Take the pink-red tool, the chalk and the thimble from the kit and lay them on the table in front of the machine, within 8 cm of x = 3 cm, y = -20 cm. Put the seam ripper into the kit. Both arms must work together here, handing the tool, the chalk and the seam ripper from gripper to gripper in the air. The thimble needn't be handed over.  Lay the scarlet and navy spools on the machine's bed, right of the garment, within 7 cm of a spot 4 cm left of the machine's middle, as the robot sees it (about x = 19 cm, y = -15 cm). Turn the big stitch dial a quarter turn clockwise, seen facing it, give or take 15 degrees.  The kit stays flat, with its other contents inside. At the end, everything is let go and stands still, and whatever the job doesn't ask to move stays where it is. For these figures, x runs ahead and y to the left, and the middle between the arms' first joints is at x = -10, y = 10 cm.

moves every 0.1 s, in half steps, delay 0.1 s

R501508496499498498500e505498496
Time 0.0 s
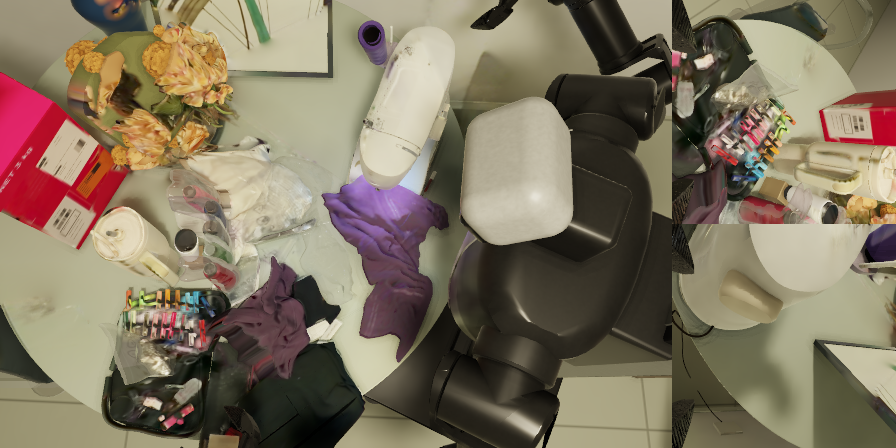C573 R573754448443582495494501600093e645725379 L440753234444558558573502569093e552743212

R506530486503492495500e517494486
R514558466504484492500e533488472
R523582442501480491500e550478459
R530598423499478492500e561466449
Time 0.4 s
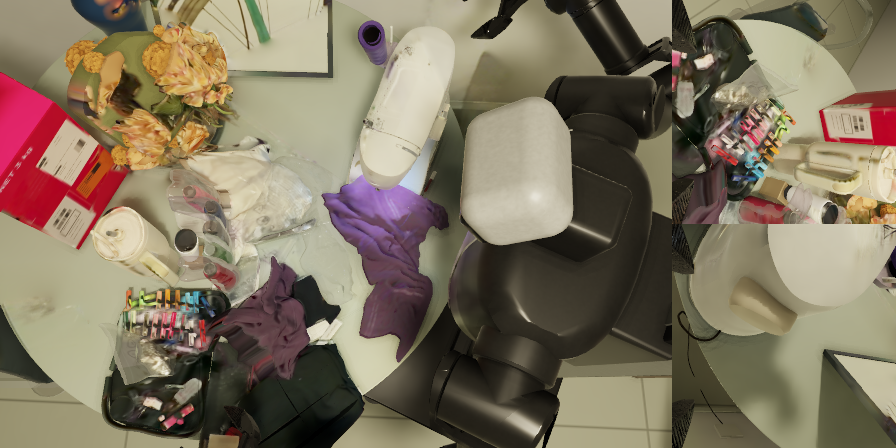C573 R574764442446584493484498599093e651722375 L440753234444558558573502569093e552743212

R534602403498476494500e568452442
R538594383496478501500e573438439
R540578369492482509500e571424435
R545558366489490512500e566410437
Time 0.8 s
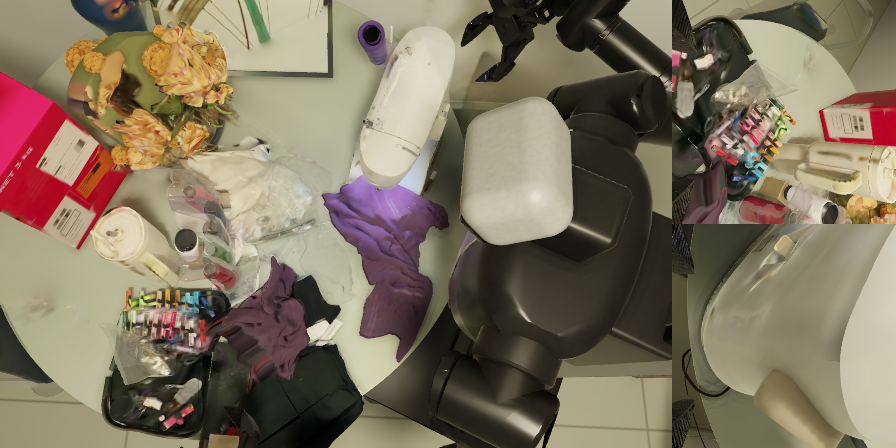C573 R579781421445582484469497595093e663711363 L440753234444558558573502569093e552743212

R545532374488500516500e557402442
R545508387487510519500e547396445
R544490408488518516500e535398453
R541478432490522514500e526404462
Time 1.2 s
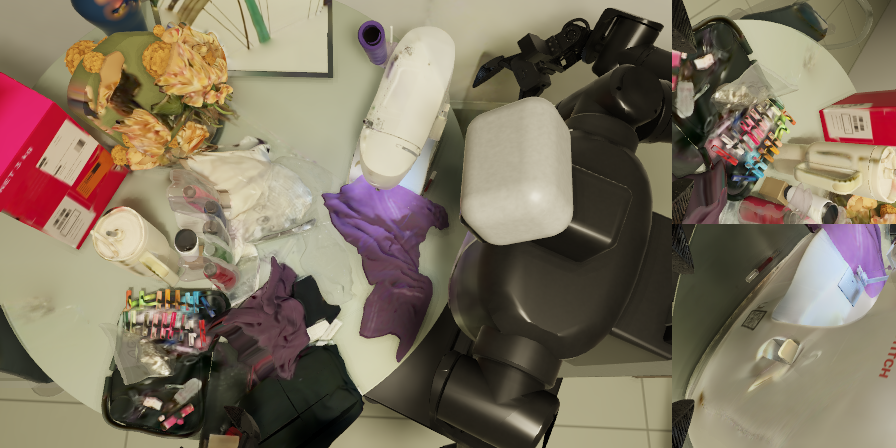C573 R585782400432571483475498597093e673693353 L440753234444558558573502569093e552743212

R535472453494520513500e516418472
R531478471494518508500e508436480
R520486483495512504500e505462488
R510496493e502484493
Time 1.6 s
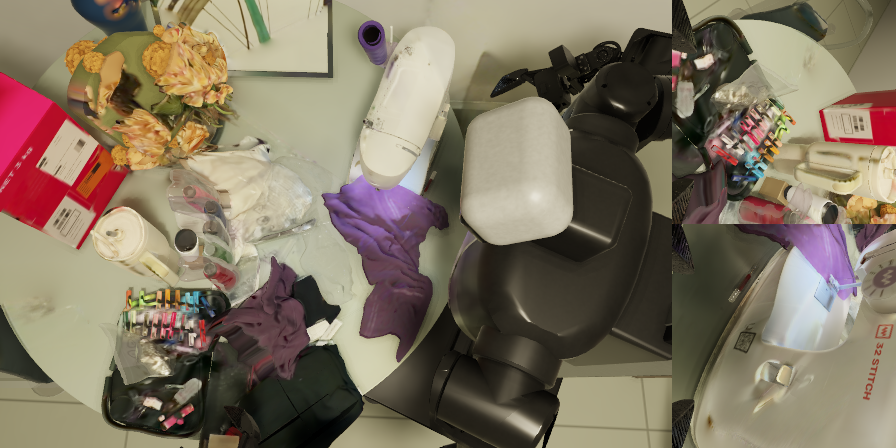C573 R590778395426566490486500599093e676680348 L440753234444558558573502569093e552743212

R503498497
hold
hold
hold
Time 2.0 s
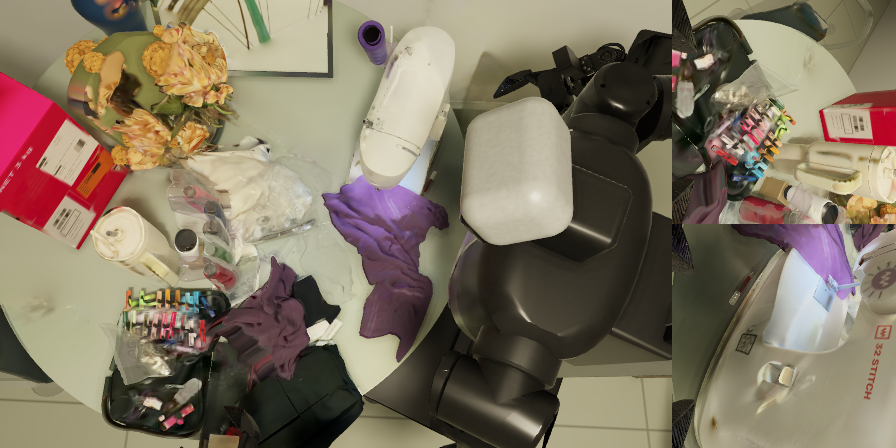C573 R590777394425566490487500599093e676678348 L440753234444558558573502569093e552743212

hold
hold
hold
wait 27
R494508494504496501482
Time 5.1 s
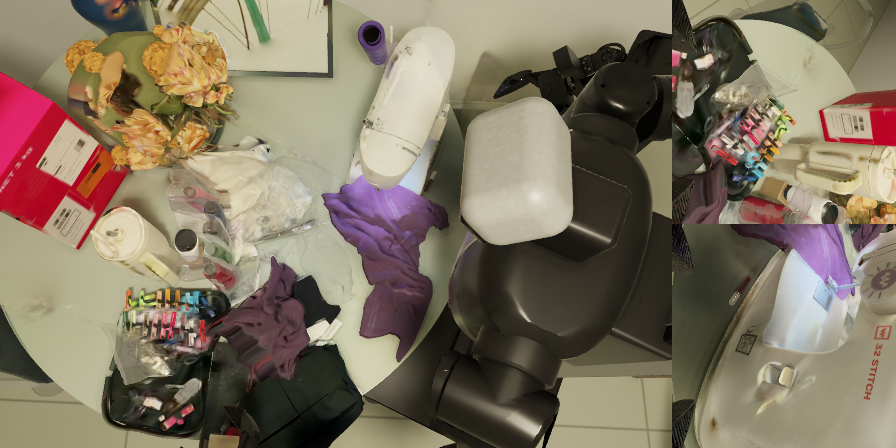C573 R591777394425566490487501599093e676679347 L440753234444558558573502569093e552743212

R487516487508494499482
R482520485508492499485
R481518485506492500494
R479518486508492499500
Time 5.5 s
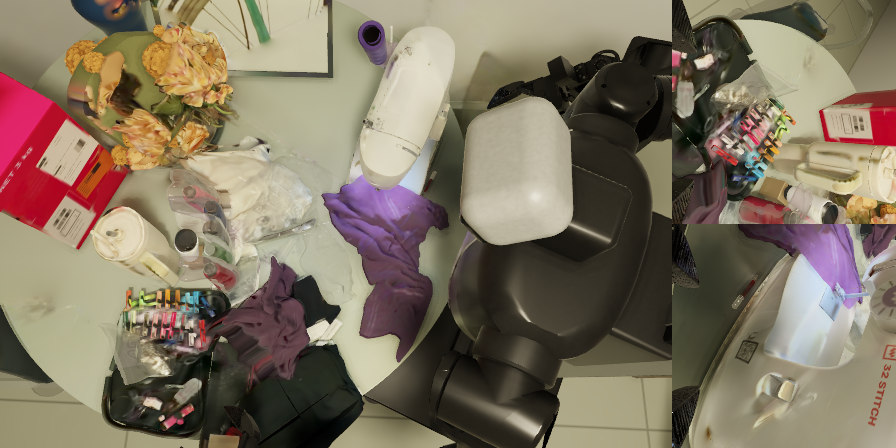C573 R589780391426567490483496598075e676680347 L440753234444558558573502569093e552743212

R479518486508492499500
R479518486506490500500
R487512492504494501500
R487512492506494500482
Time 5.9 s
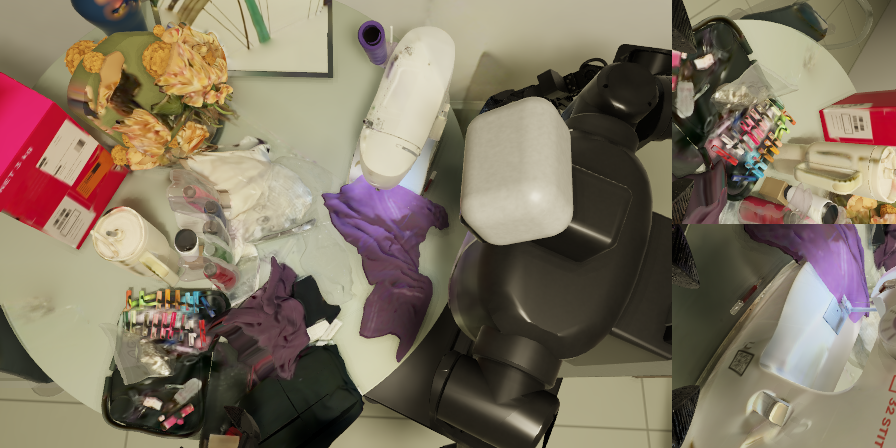C573 R585784388427567489477491597075e675683349 L440753234444558558573502569093e552743212

R486518490508494498482
R479518486508492499485
R479518486508490499494
R479518486506490500500
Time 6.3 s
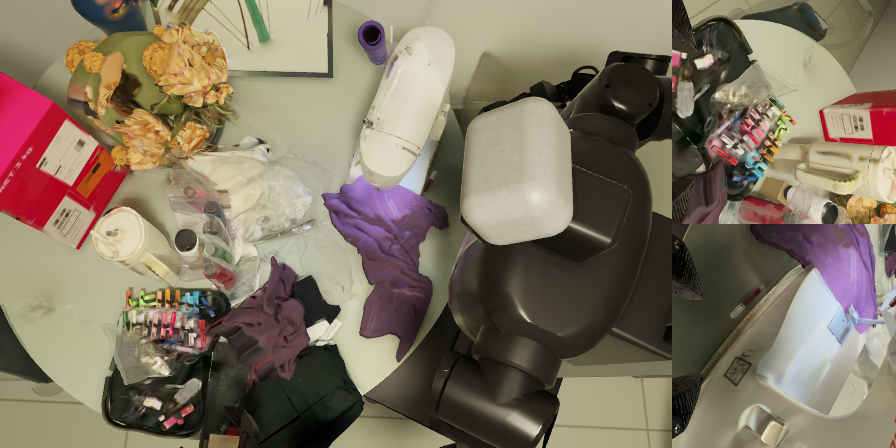C573 R583787386428569489472486595058e675685349 L440753234444558558573502569093e552743212

R481518487506492500500
R481520487508492499500
R487514492506494500500
R484512490504494501482
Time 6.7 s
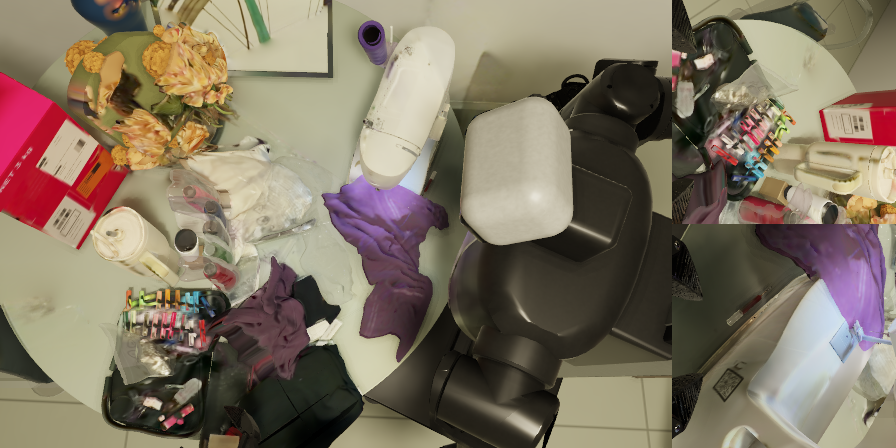C573 R579791382429570488466482592058e675688351 L440753234444558558573502569093e552743212

R484516490506494500482
R481520487508492499486
R481520485508492499494
R479518486508492499500
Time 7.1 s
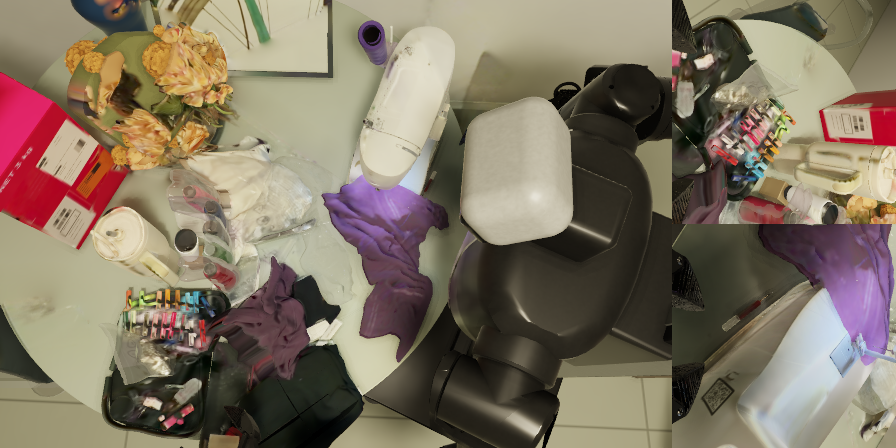C573 R576795380430571488461477589040e674691352 L440753234444558558573502569093e552743212

R481516487508492499500
R482514489506492500500
R485512492506494500500
R487512494506494500483
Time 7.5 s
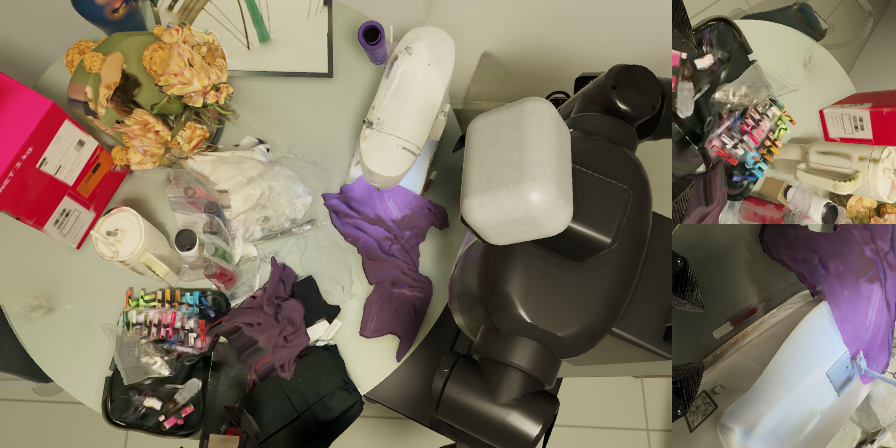C573 R573798377431572488457473586040e673694353 L440753234444558558573502569093e552743212

R487512492504494499483
R487512494504496499487
R487510494504496501495
R490510495504496501500
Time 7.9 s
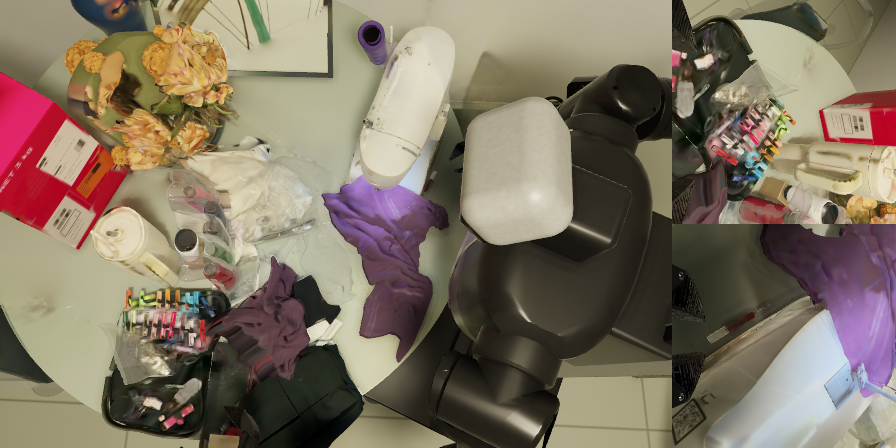C573 R572800375432573488454471584024e673695353 L440753234444558558573502569093e552743212

R491510497504496499500
R491508499504496499500
R491506497504496501500
R491506499
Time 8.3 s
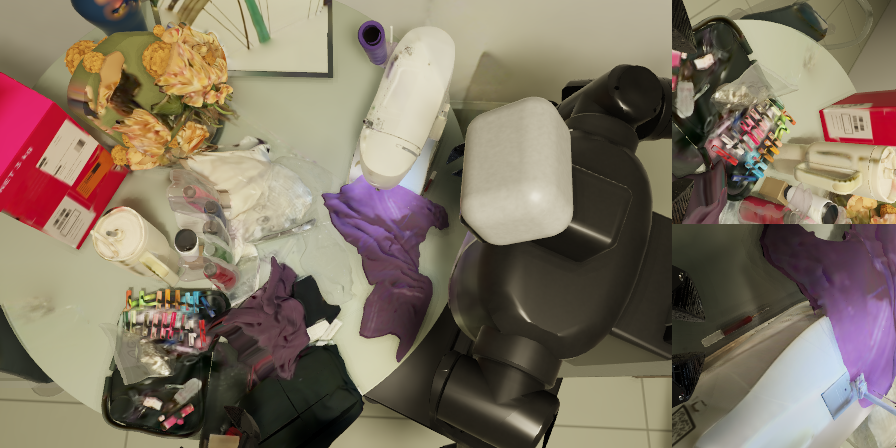C573 R570802374433573488451469582023e672697354 L440753234444558558573502569093e552743212

R493506498504498499500
R494506500
R493504498503496501500
R494504500
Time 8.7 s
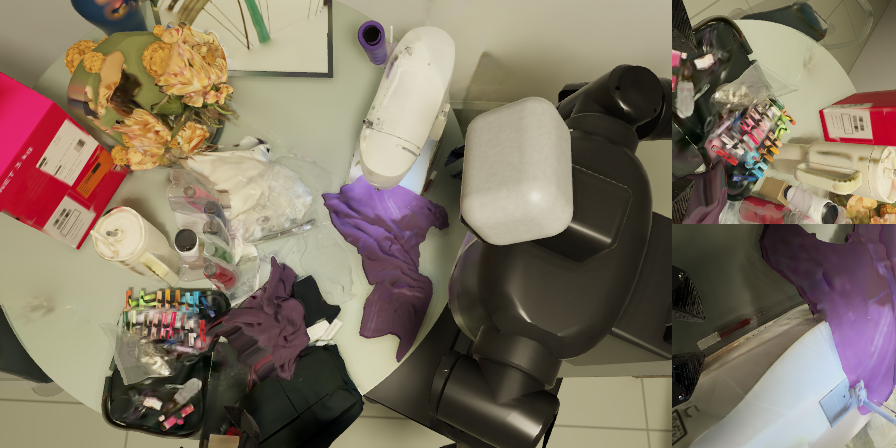C573 R569803373433573488450468581023e672698354 L440753234444558558573502569093e552743212

R494506500
R494506500504498499500
R496506501
R494502500503498501500
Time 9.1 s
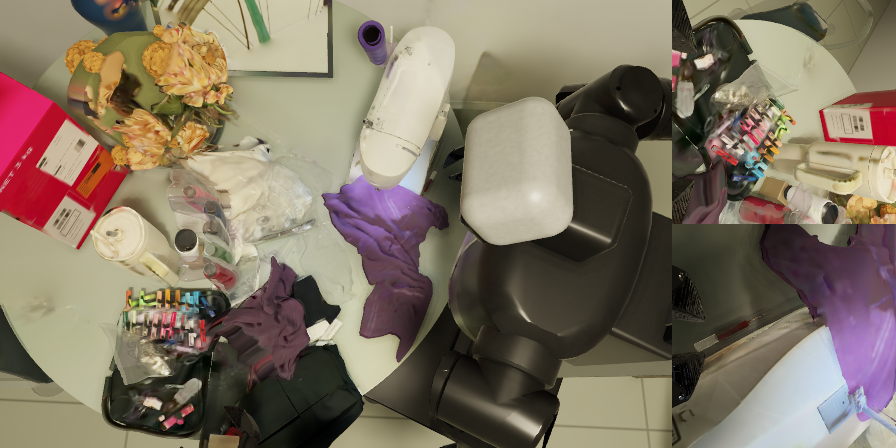C573 R569804372434574488449467580023e671699355 L440753234444558558573502569093e552743212

R494504500503496501500
R494506500
R494506500504498499500
R496504499
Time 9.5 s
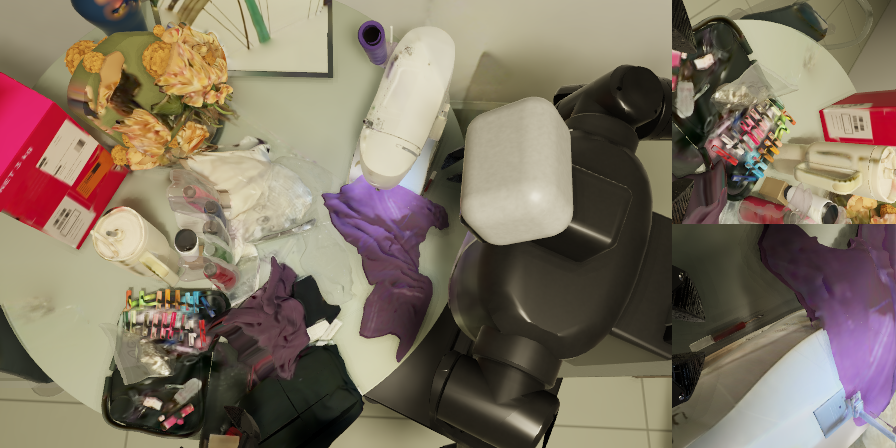C573 R568805372434574487448467578023e671700355 L440753234444558558573502569093e552743212

R494500500
R497500503
R497500505
R497500505
R497500505
hold
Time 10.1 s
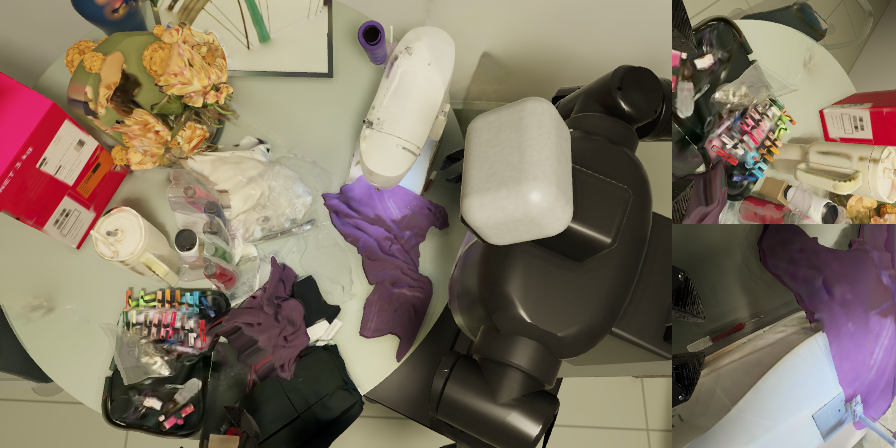C573 R567805371434574488447466578023e671700355 L440753234444558558573502569093e552743212

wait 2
R494506502
R489512499
R486514496
R488514495
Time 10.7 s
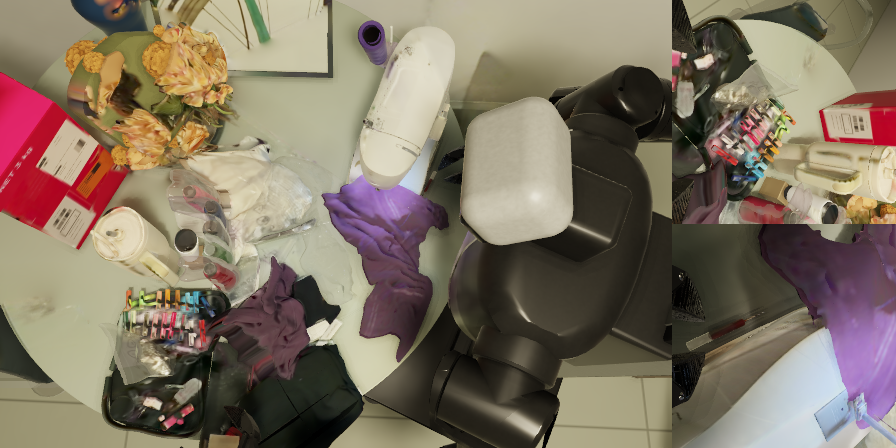C573 R566806372434574488447466578023e670702355 L440753234444558558573502569093e552743212

R489512497
R491512497
R491510497
R492510496
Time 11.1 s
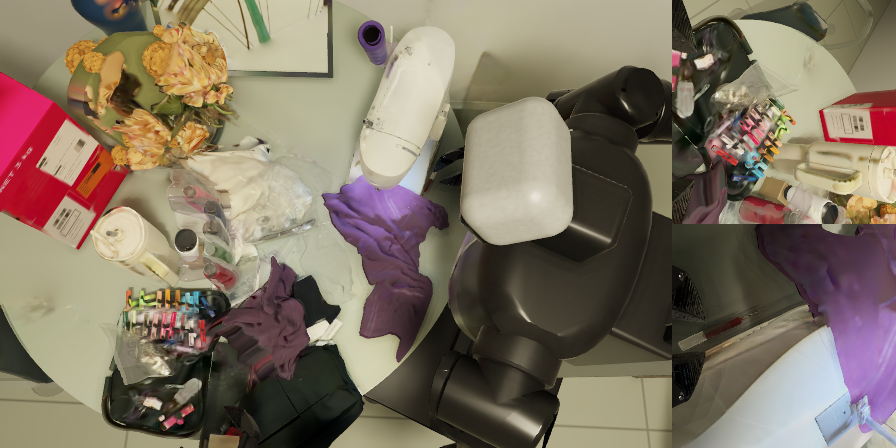C573 R564809372434574488448466578023e669705356 L440753234444558558573502569093e552743212

R492508496
R494508496500502500500
R495506497
R494506496
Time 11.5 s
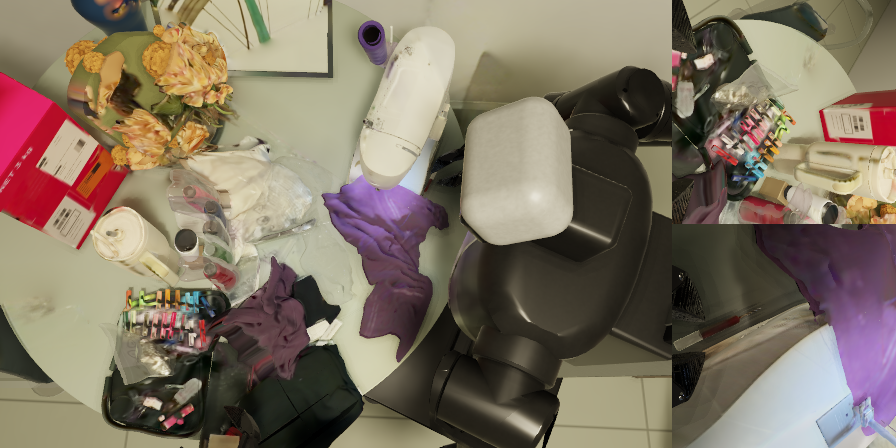C573 R562810371434574489448465578023e668707356 L440753234444558558573502569093e552743212

R495506497
R494506496
R495506497
R495506497
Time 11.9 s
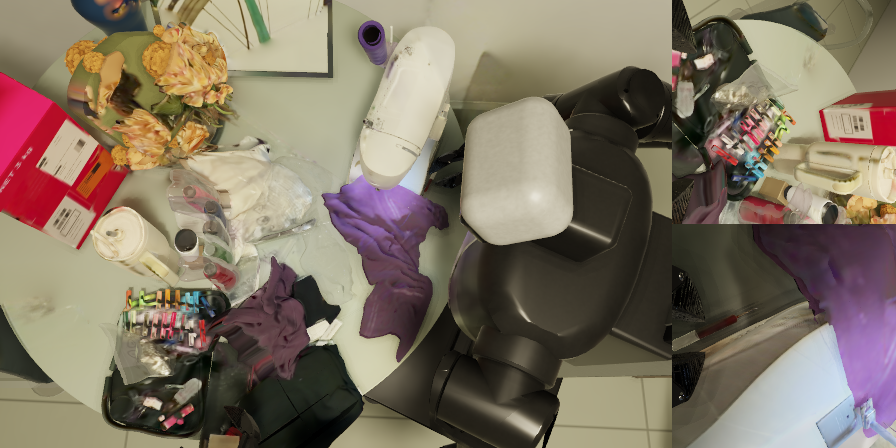C573 R561811371434574489448465578023e667708356 L440753234444558558573502569093e552743212

R497506497
R495506497
R493504498
R491504499
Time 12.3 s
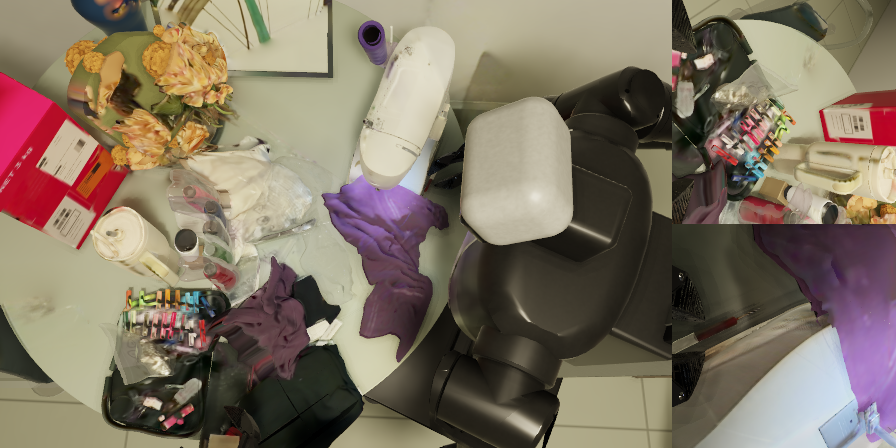C573 R561813371434574489448466578022e667709356 L440753234444558558573502569093e552743212

R491504499
R491504499
R500500500
R500500500
R506496498
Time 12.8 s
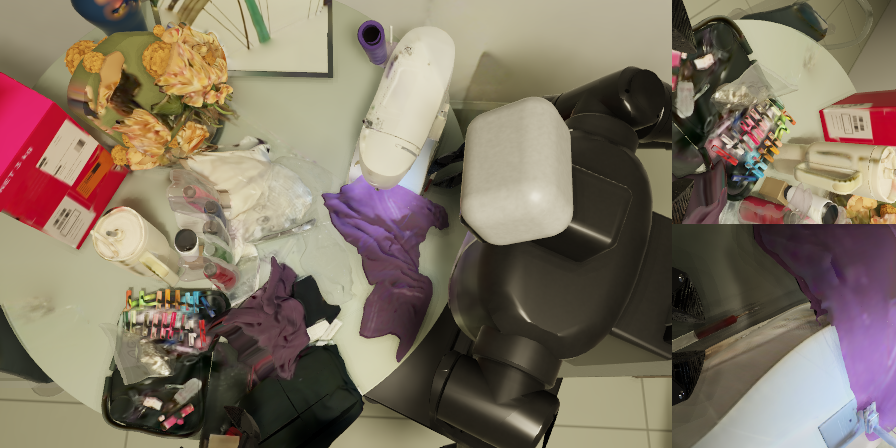C573 R561813372434574489448465578022e667708356 L440753234444558558573502569093e552743212

R506494498
R504496499e502496499
hold
hold
